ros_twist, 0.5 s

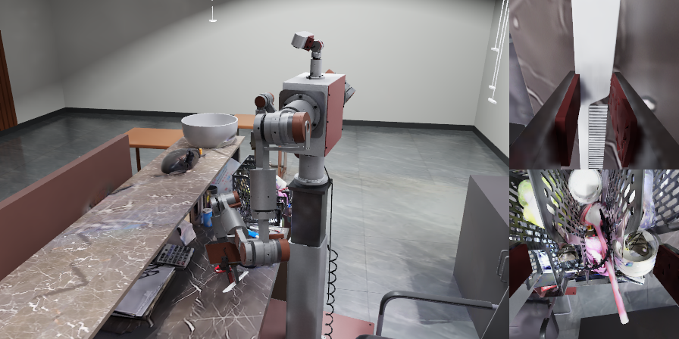R 394 -430 295, 2 -1 -100, 0 -100 1, 84. L 190 346 70, -32 13 -94, 95 0 -32, 17. Camera -429 1654 1043, 36 -87 -34, -93 -38 0

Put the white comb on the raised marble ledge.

right_twist: {linear: {x: 0.000, y: 0.000, z: 0.000}, angular: {x: 0.00, y: 0.00, z: 0.00}}
right_gripper: {position: 0.084}
left_twist: {linear: {x: 0.099, y: -0.192, z: 0.134}, angular: {x: -0.39, y: 0.00, z: -0.12}}
left_gripper: {position: 0.010}
